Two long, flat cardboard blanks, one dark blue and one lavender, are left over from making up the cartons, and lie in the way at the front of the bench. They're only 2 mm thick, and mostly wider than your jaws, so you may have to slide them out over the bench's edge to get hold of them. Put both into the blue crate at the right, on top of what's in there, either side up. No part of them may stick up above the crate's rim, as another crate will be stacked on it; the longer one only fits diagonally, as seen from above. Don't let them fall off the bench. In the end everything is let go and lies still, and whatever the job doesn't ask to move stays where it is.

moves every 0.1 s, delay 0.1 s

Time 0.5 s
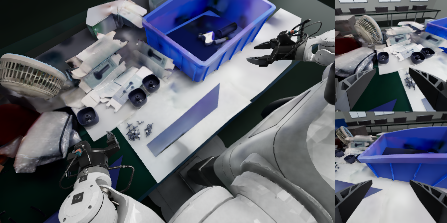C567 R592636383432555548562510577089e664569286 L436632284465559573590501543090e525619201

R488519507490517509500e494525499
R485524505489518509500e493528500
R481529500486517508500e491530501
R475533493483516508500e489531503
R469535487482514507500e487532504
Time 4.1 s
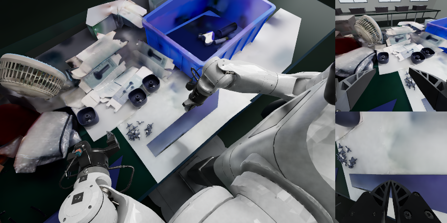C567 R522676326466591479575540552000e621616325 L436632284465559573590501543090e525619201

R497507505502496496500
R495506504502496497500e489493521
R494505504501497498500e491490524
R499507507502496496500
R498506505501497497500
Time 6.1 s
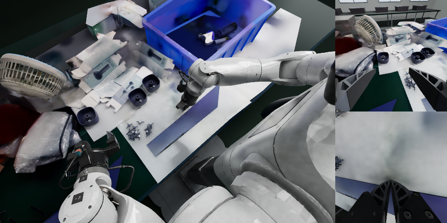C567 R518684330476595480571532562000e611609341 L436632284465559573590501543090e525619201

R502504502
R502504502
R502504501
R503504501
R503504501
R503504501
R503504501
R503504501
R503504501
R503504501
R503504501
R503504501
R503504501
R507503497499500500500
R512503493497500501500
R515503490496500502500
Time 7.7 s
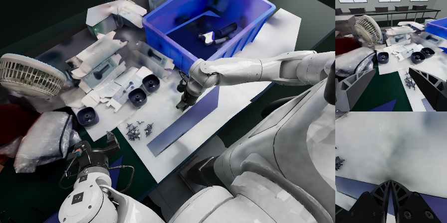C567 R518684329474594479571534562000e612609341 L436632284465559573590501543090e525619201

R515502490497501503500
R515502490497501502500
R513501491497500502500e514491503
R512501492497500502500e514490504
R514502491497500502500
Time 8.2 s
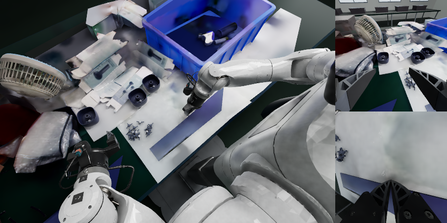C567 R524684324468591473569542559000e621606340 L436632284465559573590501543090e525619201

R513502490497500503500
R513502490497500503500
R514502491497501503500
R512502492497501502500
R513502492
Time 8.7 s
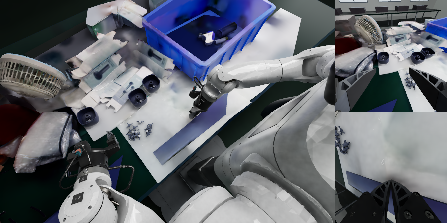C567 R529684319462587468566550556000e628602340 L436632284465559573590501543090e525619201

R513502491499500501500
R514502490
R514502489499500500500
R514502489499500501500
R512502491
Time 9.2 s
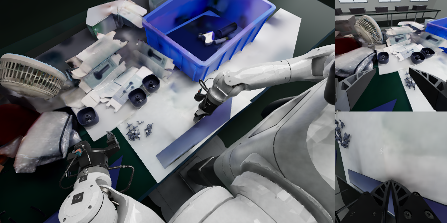C567 R534684315459585467565552555000e632599339 L436632284465559573590501543090e525619201

R513502491
R514502490499501499500
R514502488
R514502489
R514502489
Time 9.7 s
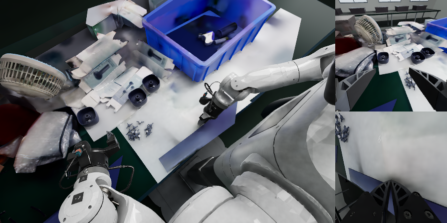C567 R539684310458585467565553554000e637596338 L436632284465559573590501543090e525619201

R513502491
R510502493
R508502495
R506502496
R505502497
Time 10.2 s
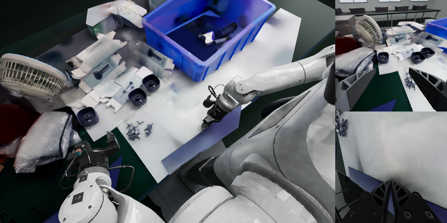C567 R542684307459585466565553554000e639594338 L436632284465559573590501543090e525619201

R501500501
R498498504
R497496504500503500500
R497494503500506502500
R501492500498510503500
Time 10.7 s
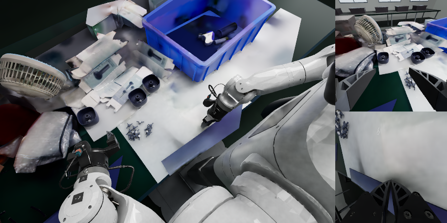C567 R542683308457584467566554552000e639593338 L436632284465559573590501543090e525619201

R502490500497513503500
R507493498498514504500
R509495496498514506500
R514498493498513506500
R514500493498513506500
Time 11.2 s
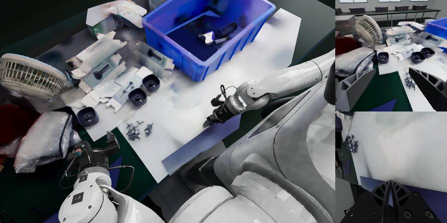C567 R543679307440577478571563531000e646586336 L436632284465559573590501543090e525619201

R515501492497513506500
R515500493498514506500
R516501493498514506500
R516501491498513506500
R516503493498513506500
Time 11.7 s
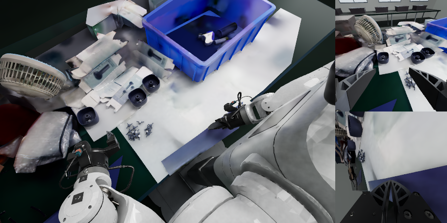C567 R549677304426567493567574511000e650581333 L436632284465559573590501543090e525619201

R515502493497514506500
R515502493498514506500
R514502492498513506500
R514503492500513507500
R514503493502512508500
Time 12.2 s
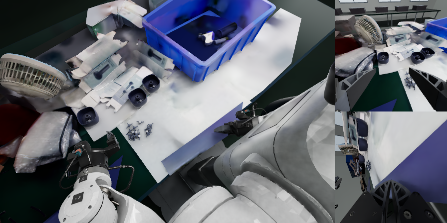C567 R555676302418556512555583494000e653583326 L436632284465559573590501543090e525619201

R515504491502512508500
R515504493502512508500
R514504492502512508500
R514504494503512508500e505513463
R514504494503512508500e503512460
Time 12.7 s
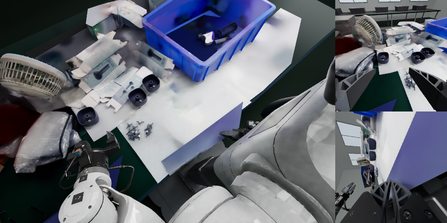C567 R560676299414541530540591489000e655589314 L436632284465559573590501543090e525619201

R514504495503512507500
R509504496502507504500
R508504497502507504500
R509502498503509506500
R509503495501507504500
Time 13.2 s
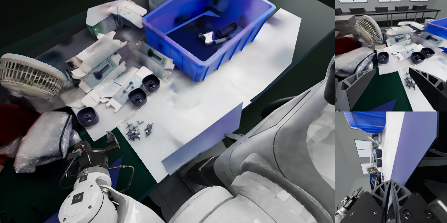C567 R565676296416527548524596488000e655595298 L436632284465559573590501543090e525619201

R508504496502507504528
R508504498503507506528
R508505496502507505519
R505507499502504503500
R502507499502502503500
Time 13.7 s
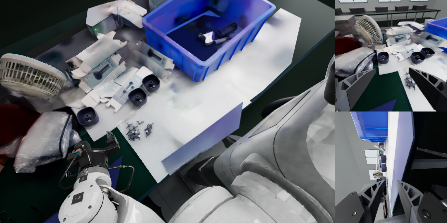C567 R569678294420517557514599490027e651600287 L436632284465559573590501543090e525619201

R501507502503502503500
R501507501503502503500
R501506501502502502500e492505486
R501506501502501502500e493504486
R502506501502501502500
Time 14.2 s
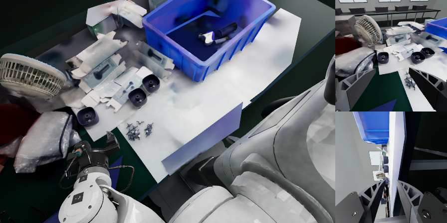C567 R569680295420509560507600494027e647604282 L436632284465559573590501543090e525619201

R502506501502501501500
R500505501502501502500
R500505501502501502500
R500506502502502502500e490506487
R500504501e492503487
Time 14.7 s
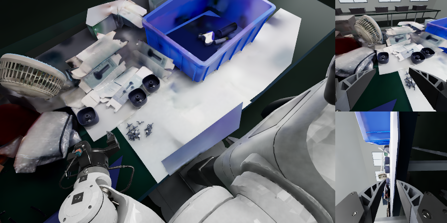C567 R568682295421504561503600498027e642607278 L436632284465559573590501543090e525619201

R502505501501502501500
R502505500501501502500
R500505501502501502500
R500504501
R501503501
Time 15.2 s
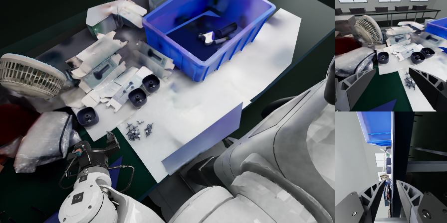C567 R569683295422500562500600500027e638609275 L436632284465559573590501543090e525619201

R501501502e499499494
Re499498494
R502501501
hold
hold
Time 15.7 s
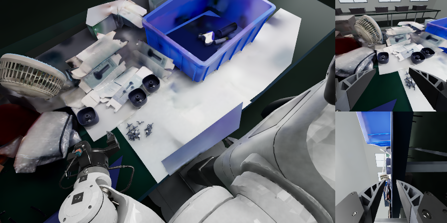C567 R569684295422500563500600500027e638609273 L436632284465559573590501543090e525619201

hold
hold
hold
hold
hold
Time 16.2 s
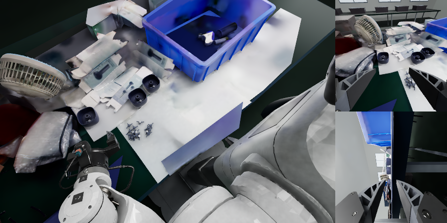C567 R569684295422500563500600500027e638609274 L436632284465559573590501543090e525619201

R495500503
R490500507
R488499510
R489499510
R490499508
R491500507e498500495
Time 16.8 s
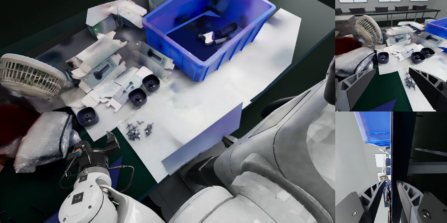C567 R565684298422501563500600499027e638610274 L436632284465559573590501543090e525619201

R491500507e498500494
R494500508
R495499505
R497499503500500500473
R499499502501500500473
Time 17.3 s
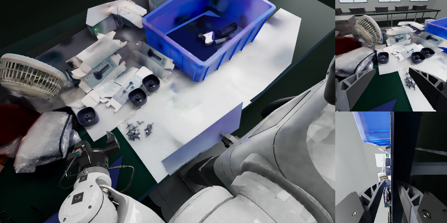C567 R561684301422501563500600499014e637610273 L436632284465559573590501543090e525619201

R500500501501500500486
hold
hold
hold
R500494501
R500488500
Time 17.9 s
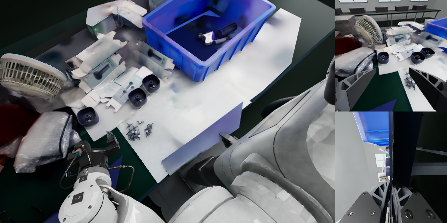C567 R561683301422500563500600500002e638609273 L436632284465559573590501543090e525619201

R501485499
R501485499
R500487500
R500493500e505493494
R501498500e501496494
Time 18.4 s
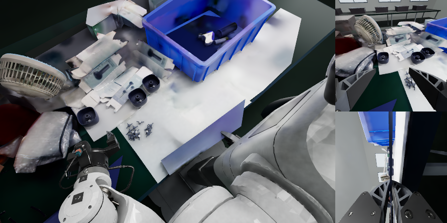C567 R561677301422500562500600500002e642605273 L436632284465559573590501543090e525619201

hold
hold
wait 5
R499498502e501498499
R499494508499502500499e503495497
R499489517498505501499e505491494
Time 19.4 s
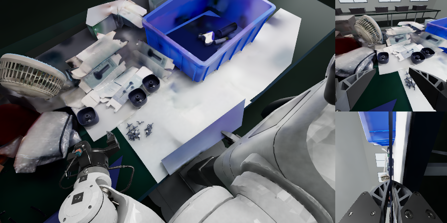C567 R561676303423501564500600499002e643603271 L436632284465559573590501543090e525619201

R500482525498507501499e507488490
R501476533498509501499e508484488
R503470539499509501499e509480486
R505463543500508501499e510478486
R508457546501508501499e510475486
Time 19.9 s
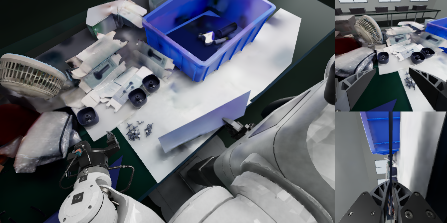C567 R562664320432503574499600495002e647595265 L436632284465559573590501543090e525619201

R508452545502507500499e509474486
R508449543503505499499e508473487
R508448539504503498499e507473488
R506449534505502497499e506474490
R504452528505501497499e505477492
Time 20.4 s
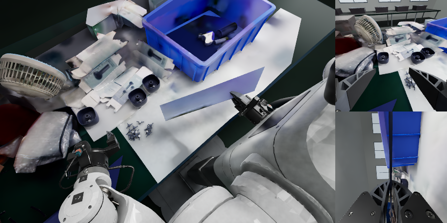C567 R566640340438502579502600500002e651582259 L436632284465559573590501543090e525619201

R501459521504500497499e504480494
R500469514503499498499e503485496
R500481507e501491497
R501493503e500496499
hold
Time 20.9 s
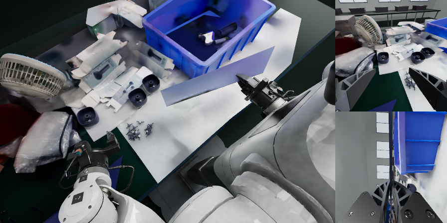C567 R566626346438500578505600504002e652575257 L436632284465559573590501543090e525619201

hold
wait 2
R499500503e500502501
R496501512500501499499e500510504
R491501524e499520510
R487499536501502500499e498529516
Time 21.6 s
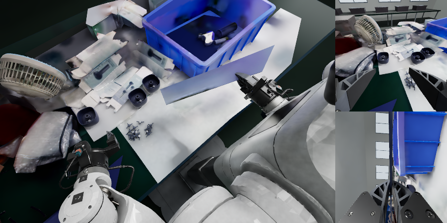C567 R565627351438502579506600503002e652580260 L436632284465559573590501543090e525619201

R485497545500503499499e497535522
R483493553500503499499e495538528
R480484559501503501499e492541534
R479477562500503501499e488541539
R480471563500503501499e486538543
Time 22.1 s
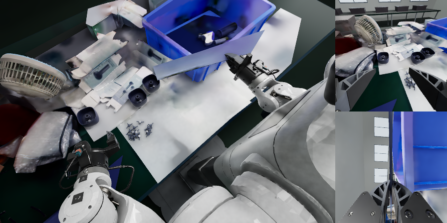C567 R556625378443506582508600498002e648597274 L436632284465559573590501543090e525619201

R481462561500503502499e483534546
R483457557500503502499e481530547
R486452552500503502499e481524547
R489450545499503503499e481518546
R492451537499502503499e482512542
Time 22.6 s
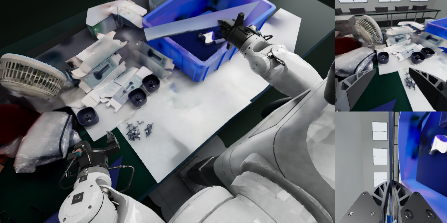C567 R548605406447507585505600494002e640611296 L436632284465559573590501543090e525619201

R494454529e484508537
R497460522500501502499e487504531
R499469516e490502523
R500480510e494501514
R500491504e497500506
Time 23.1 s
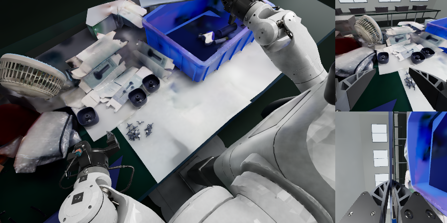C567 R547588416448507585502600493002e634614310 L436632284465559573590501543090e525619201

R500499501
hold
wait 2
R501504505499501500499e497501502
R506517517495503498499e493503506
R512533532491506496499e487505512
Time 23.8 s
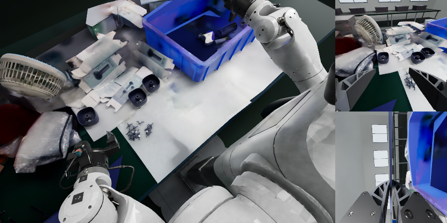C567 R548590419450510586503599490002e632615313 L436632284465559573590501543090e525619201

R517547543487508494499e482505518
R520559548483509493499e478505522
R523565547480510493499e474504525
R523568542477509493499e473501527
R521566535477508494499e472499528
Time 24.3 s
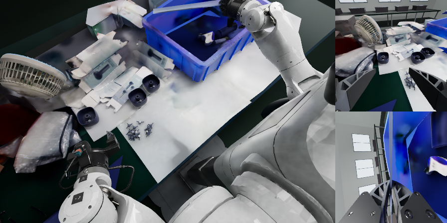C567 R559621441466544583511590457002e622616323 L436632284465559573590501543090e525619201

R519561527478508495499e473497526
R514555517479506496499e476495524
R510544509481504496499e480494521
R507532504486503497499e484494516
R503517502492502499499e490497509
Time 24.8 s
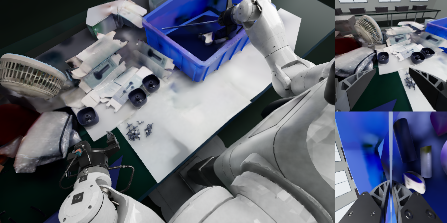C567 R566646449478572566512569428002e611615333 L436632284465559573590501543090e525619201

R500507500496501500499e496498504
hold
hold
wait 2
R500506500
R500511499
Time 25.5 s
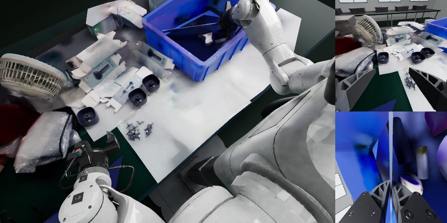C567 R566649449479574563511566426002e609614335 L436632284465559573590501543090e525619201

R500512498
R500508497500500499527
R499503498500500499527
R499501499500500500518
hold
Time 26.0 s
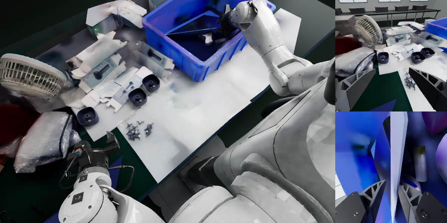C567 R566652448480575563512566426027e609615334 L436632284465559573590501543090e525619201

hold
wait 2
R501495496
R502491492
R503489491
R504489491
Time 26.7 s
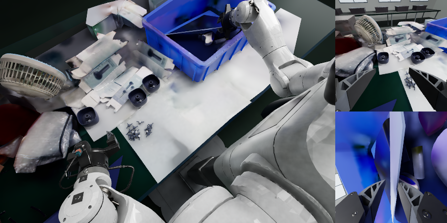C567 R566649446479575563511566426027e611615333 L436632284465559573590501543090e525619201

R504489492
R504489492
R504489492
R503494495
R502498499
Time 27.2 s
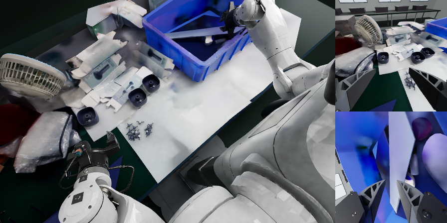C567 R568644442479574564511566426027e614616330 L436632284465559573590501543090e525619201

hold
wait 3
R489495496503495501500e503501497
R458479483510481506500e510503489
R421458458518466513500e517505480
R401441427521458519500e522504474
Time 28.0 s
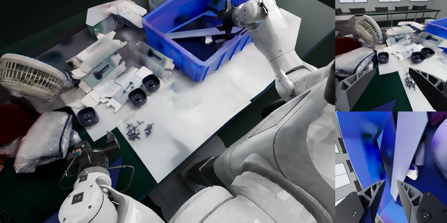C567 R550635434455561565522578441027e617616326 L436632284465559573590501543090e525619201

R403433401519456523500e523502473
R425436397515462523500e521500476
R458457426508476516500e514499484
R485484469503491506500e506500494
R497497494
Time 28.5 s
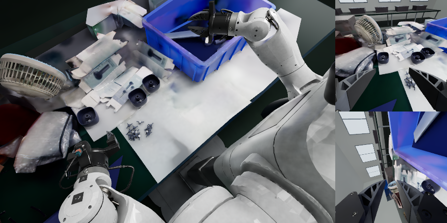C567 R518609396412527538517595472027e625617317 L436632284465559573590501543090e525619201

hold
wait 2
L499501499e500500501
L495505497498499500500e499501502
L488512492495497501500e497503505
L484517490493496501500e496504507
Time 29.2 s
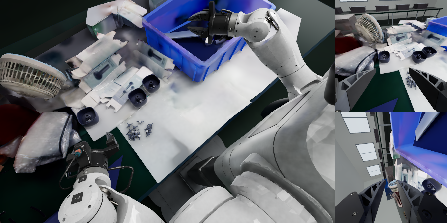C567 R518609396412527538518595473027e626617316 L435634282464561571590503544090e525620202

L481521487492495501500e495505510
L478524484491494501500e493506512
L476527482489494501500e492506514
L475529480487494501500e490507515
L474529477486493501500e489507517
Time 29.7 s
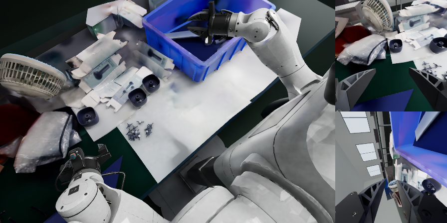C567 R518609396412527538518595473027e626617316 L422648272454573551584517552090e521622208

L475529476486493500500e489506518
L477529475485493499500e488506519
L479528474484493499500e488505520
L482526475484494499500e488505520
L485524476484494498500e488504520
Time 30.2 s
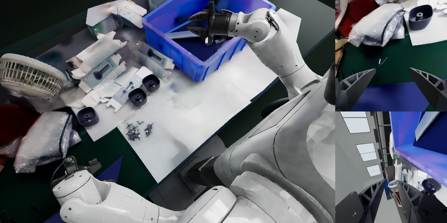C567 R518609396412527538518595473027e626617316 L410663256449584520577533555090e516625216

L486520477485494498500e487503520
L488517478485495498500e488502519
L490514480485495497500e488502518
L492511483486496497500e489501518
L493507486488497498500e491500516
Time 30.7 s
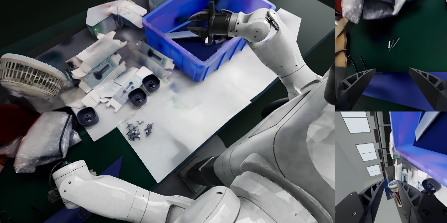C567 R518609396412527538518595473027e626617316 L404671242452587489573547550090e510626225

L495505488489497498500e493500514
L496504491491498499500e493500512
L497502494493498499500e495500510
L499501495495499499500e496500507
L499501499497499499500e497500504
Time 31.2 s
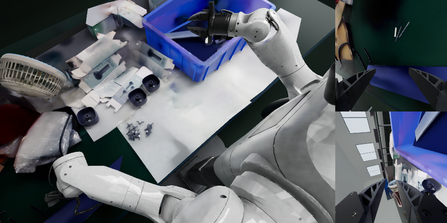C567 R518609396412527538518595473027e626617316 L402673236454585473572553545090e507626230

Le498500502
L499500502
hold
hold
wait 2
L499503501500499500460
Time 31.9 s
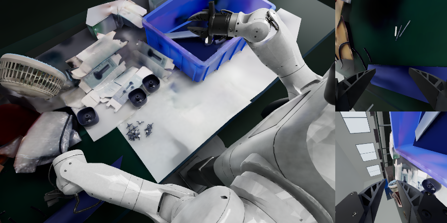C567 R518609396412527538518595473027e626617316 L402673237455585472572553545090e506626233

L498507501500497500460
L497508502500496500460e501499525
L498509502501495500460e502498532
L499510506502495500460
L498509504501495500472
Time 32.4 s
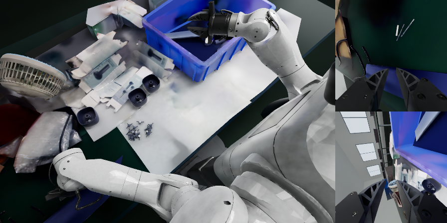C567 R518609396412527538518595473027e626617316 L401677237457585469568553550010e506625241

L498508502500495500491e497495524
L497509502500496500500e498494529
L499510506502495499500
L498509504501495499500
L498508501
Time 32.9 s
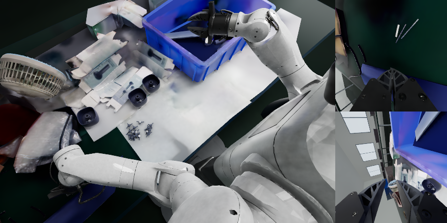C567 R518609396412527538518595473027e626617316 L400681238460585465565553555000e505623249

L499507500e500494519
L500506499e502494521
L502507505
L501506502
L501506500
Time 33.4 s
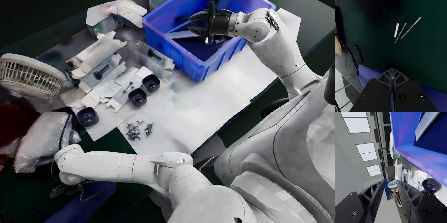C567 R518609396412527538518595473027e626617316 L399684238460585465564553556000e504621255

L501505500e500496510
L501503500e500496510
L502503503
L502502502
L502502501
